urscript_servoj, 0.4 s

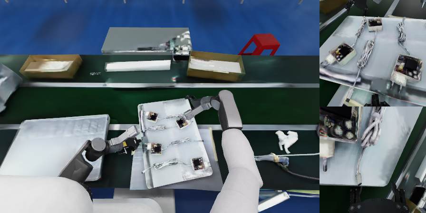R joints 39 39 -30 -52 -49 -42 43, 591 -316 44, 48 36 -80, 63 49 60, 70. L joints 7 19 29 -110 22 40 -45, 348 -7 25, 36 -58 -73, -89 -44 -9, 0. Camera 111 -118 793, 52 0 -85, 0 -100 1
servoj([0.6855, 0.6781, -0.5279, -0.9054, -0.8486, -0.7349, 0.7588]) # right
rq_move(0) # right
servoj([0.1153, 0.3279, 0.5016, -1.9232, 0.3759, 0.7039, -0.7784]) # left
rq_move(255) # left

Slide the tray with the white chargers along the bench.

servoj([0.7764, 0.5824, -0.5846, -0.8177, -0.9061, -0.8042, 0.7349]) # right
servoj([0.1923, 0.3774, 0.5265, -1.9984, 0.3842, 0.6715, -0.7807]) # left
